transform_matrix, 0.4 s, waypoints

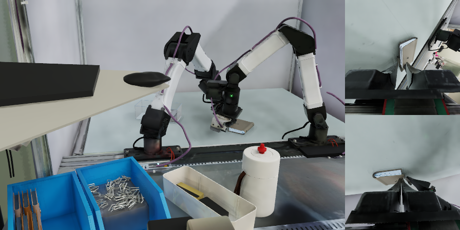R 186 -35 32, 33 -7 -94, 61 77 16, 0. L 233 -44 34, -36 -62 -70, -48 -52 70, 22. Camera -1033 393 534, 93 -14 -35, -15 -99 0
right matrix: -0.720 0.613 0.326 0.186 0.629 0.774 -0.068 -0.035 -0.294 0.156 -0.943 0.032; gripper: 0.000
left matrix: 0.803 -0.478 -0.355 0.233 -0.585 -0.524 -0.619 -0.044 0.110 0.705 -0.701 0.034; gripper: 0.022

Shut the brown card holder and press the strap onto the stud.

right matrix: -0.731 0.622 0.281 0.181 0.627 0.775 -0.082 -0.039 -0.268 0.116 -0.956 0.019
left matrix: 0.800 -0.487 -0.350 0.234 -0.589 -0.528 -0.612 -0.045 0.113 0.696 -0.709 0.035; gripper: 0.023
